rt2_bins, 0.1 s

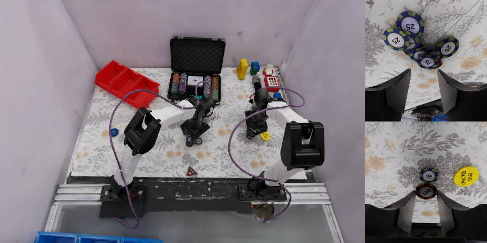R 277 -300 52, 20 2 -98, -1 -100 -2, 38. L 262 7 42, 7 -3 -100, -75 -66 -3, 49. Camera -184 24 935, 51 2 -86, 0 -100 -2

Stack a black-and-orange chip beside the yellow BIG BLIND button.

0 128 128 128 128 128 128 179 128 128 128 128 128 128 115
